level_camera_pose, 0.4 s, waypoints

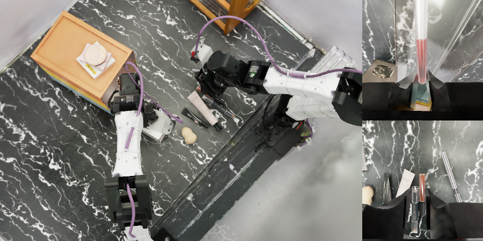R 76 1202 362, -59 77 23, 54 17 82, 25. L -144 1214 283, 11 99 13, -30 16 -94, 14. Camera 1264, 0 98 20, 100 0 0
R519801340441577523554517582025 L464804321511599513470516406014

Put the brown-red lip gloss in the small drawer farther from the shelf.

R518812341440576524554517582025 L464804321511599513470516406000
